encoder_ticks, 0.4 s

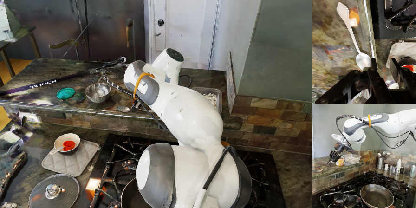R joints -18 34 39 -82 8 127 -76, 736 237 233, 17 50 -85, -98 15 -11, 26. Camera -46 -3 882, 78 14 -61, 18 -98 0
1839,2430,2489,1113,2134,3493,1189,26

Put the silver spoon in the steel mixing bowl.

1904,2637,2478,1499,2046,3242,1036,26
